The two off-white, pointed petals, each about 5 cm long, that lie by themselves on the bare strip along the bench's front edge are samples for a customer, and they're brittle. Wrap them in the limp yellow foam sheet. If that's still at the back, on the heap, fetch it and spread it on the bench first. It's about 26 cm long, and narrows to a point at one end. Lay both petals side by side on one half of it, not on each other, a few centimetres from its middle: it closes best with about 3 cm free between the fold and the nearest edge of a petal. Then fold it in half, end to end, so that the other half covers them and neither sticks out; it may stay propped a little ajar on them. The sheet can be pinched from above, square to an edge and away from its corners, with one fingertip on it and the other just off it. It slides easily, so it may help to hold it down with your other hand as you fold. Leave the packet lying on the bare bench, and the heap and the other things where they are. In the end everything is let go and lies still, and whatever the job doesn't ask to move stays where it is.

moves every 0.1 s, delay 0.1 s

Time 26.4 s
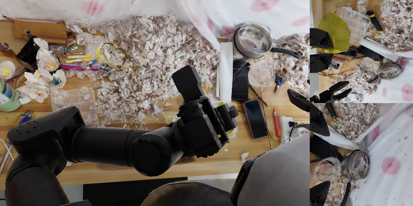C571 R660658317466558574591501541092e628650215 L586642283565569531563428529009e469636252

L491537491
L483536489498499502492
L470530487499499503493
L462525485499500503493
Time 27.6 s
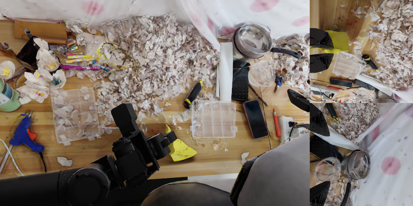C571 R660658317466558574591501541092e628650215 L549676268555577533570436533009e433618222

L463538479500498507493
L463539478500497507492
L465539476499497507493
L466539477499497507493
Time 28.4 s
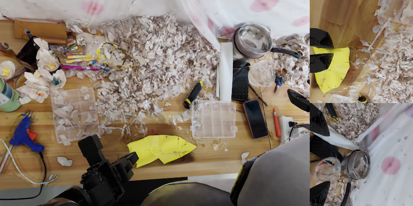C571 R660658317466558574591501541092e628650215 L526702255540584537577447536009e427609211

L478519492
L482515494
L487509496
L491506497
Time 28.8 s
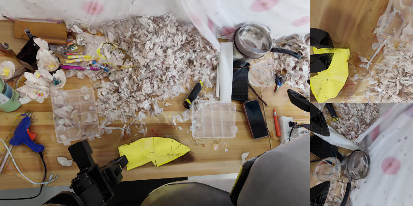C571 R660658317466558574591501541092e628650215 L518709252538585537578449537009e426607210

L495503498
L497502498
L498501498
L499501498
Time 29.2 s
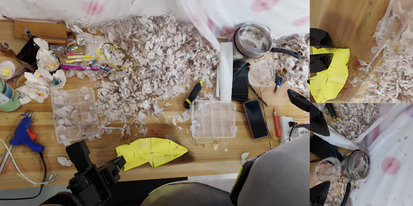C571 R660658317466558574591501541092e628650215 L517710252538585537578449537009e426606210

hold
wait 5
L500499501500500500515
L500499500500500500514
Re511496489 L497496500500500500517
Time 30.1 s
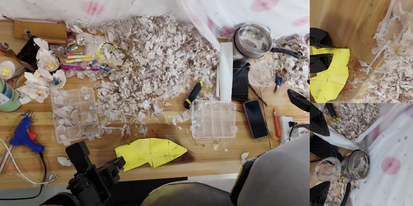C571 R660658317466558574591501541092e629650214 L517710252537585537578450537013e425605210

Re515495486 L495494500500500500510
R497507488499488496500 L490480500500500500506
R493513480500476494500 L485466501
R497518475499474493492e539480472 L483469503504511501500
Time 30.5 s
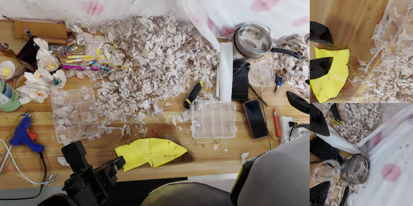C571 R658659315459559569585498552092e634648210 L514705251537585536578450537026e423599211

R498517475499474494492e543476473 L482480505508522502500
R497518474499474493489 L477488509511527504508
R495518475499474494493 L475491510512529504508
R493516476499473494492e537473492 L475493510512529504510
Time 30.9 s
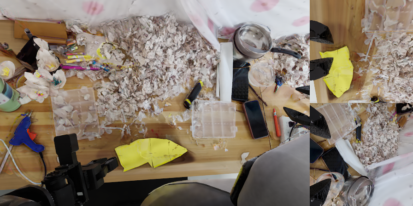C571 R655667303441566546553489584082e649639203 L507696252549581531586449499032e420581212

R494515478499473494495e540469495 L474493511512529505506
R494517476499473494492 L474494510511530504508
R492517476499474495494 L474495510512530504506
R492516478499474495492e528474508 L472498509512529504508
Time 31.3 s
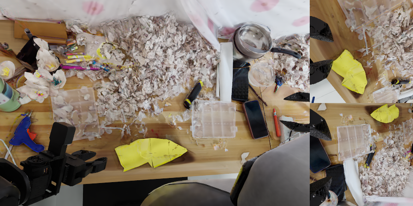C571 R653674292435574519513486598074e660631203 L498694255557579520577456453041e420572213

R492515479500474495494e531470510 L474500505511529504505
R492519474499474495492 L472502504511529504500e501493507
R490522472498474496494 L472503503511529503500e500495508
R489522473499474496491e517480515 L471506499511529504500
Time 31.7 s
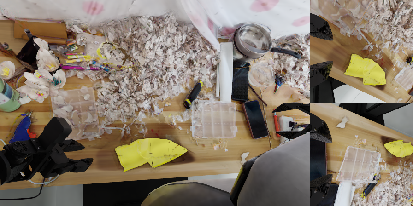C571 R651681283440580496477487596067e668624207 L490694256560579509554468422045e420569214

R489521474500474495493e519477515 L471508497511529504500
R490523471498473495490 L471509496510529503500
R488524471498474495493 L471511496510529503500
R488522474499475496491e508489514 L471511497510528503500
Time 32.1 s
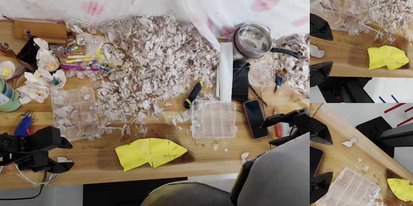C571 R648693270458586471435494576056e672619213 L476698253557582494510486402045e420571215

R487521474499475496494e509487514 L473511497510527502500
R490517477499480497493 L477510498509522502500
R487513481499485499495 L481508498507518502500
R489507488499491500500e506490508 L488504499504512501500
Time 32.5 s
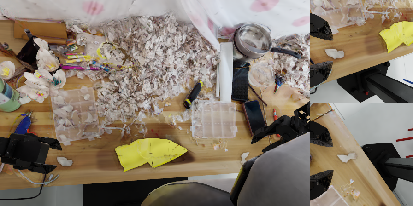C571 R647700262476589461415500553049e674617218 L467701252551585486479497402045e420575216

R489504491499495502500e509485509 L493503502503507500500
R494500494 L498501502502504500500
R492499496498501503500
R493497498499502503500 L501499502
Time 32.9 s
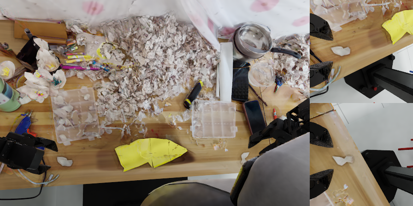C571 R646703259481589459411502545047e675615220 L464702251549586484469500405045e420577216

R493497498499502503500
R493497498499503503500
R493497498499503503500
R495498498
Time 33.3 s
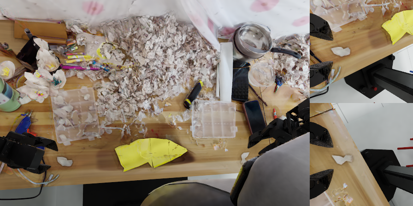C571 R645702259480589459411501546047e675614220 L464702252549586484469500405045e420577216

R497499500
hold
hold
hold
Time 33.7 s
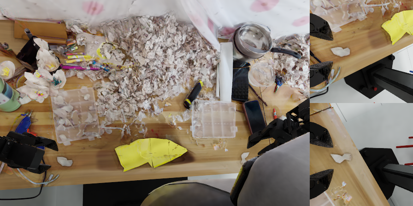C571 R644702259478588458412500547047e675614220 L464702252549586484469500405045e420578216

hold
R496509490500495500493 L511508496500500500495
R491518480500491500493 L522516492500500500495
R489519482500493501494e499502500 L523518490
R493516489e501498504 L514516492
R501510496 L505512497
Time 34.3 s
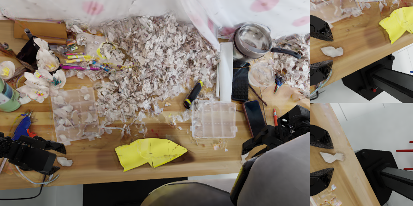C571 R641709253481588457408499540041e674616219 L471708250549586484469500405041e420582216

R500507498 L502508498
R499504500 L500504498
L500502498
Re502497502
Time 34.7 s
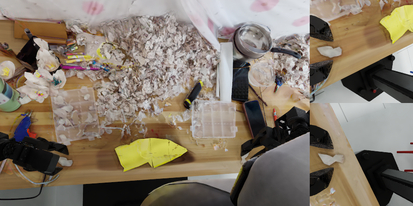C571 R641710253481588457408500540040e674616220 L472710249549586484469500405041e420584216

Re502497502
hold
hold
hold
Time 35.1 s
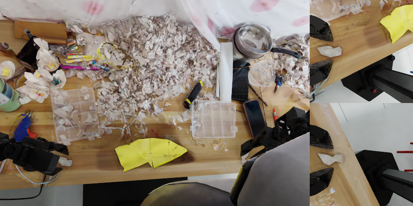C571 R641710253481588457408500539040e675615220 L472710249549586484469500405041e420585216

hold
R499501500 L500502500
R500503500 L500504500
R500504500 L500504500
R500505499 L500504500
R499505499 L500504499
